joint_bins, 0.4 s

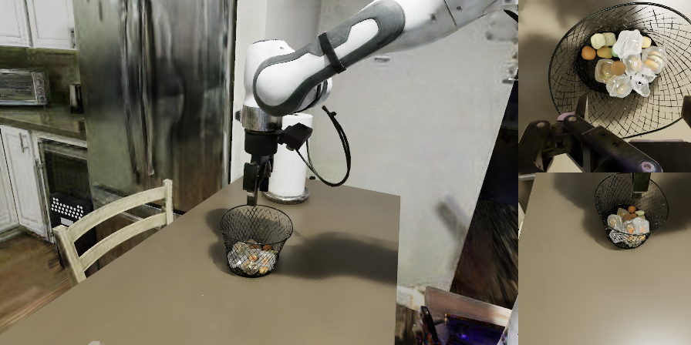R joints -6 6 -2 -119 0 124 -14, 558 -80 170, 0 -1 -100, -12 99 -1, 88. Camera 276 577 481, 37 -87 -33, -91 -41 6

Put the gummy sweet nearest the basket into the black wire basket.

done
